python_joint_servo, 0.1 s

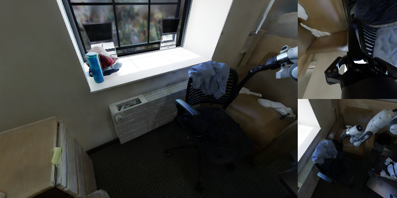R joints -8 37 4 -116 -19 193 8, 740 -9 88, 63 5 -77, -8 100 0, 54. Camera 117 871 488, 74 -15 -65, -18 -98 1
arm.servo_j([-0.141, 0.651, 0.065, -2.023, -0.323, 3.374, 0.132])
arm.gripper.move(0.054)

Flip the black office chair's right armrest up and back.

arm.servo_j([-0.151, 0.676, 0.086, -1.952, -0.327, 3.384, 0.130])
arm.gripper.move(0.015)
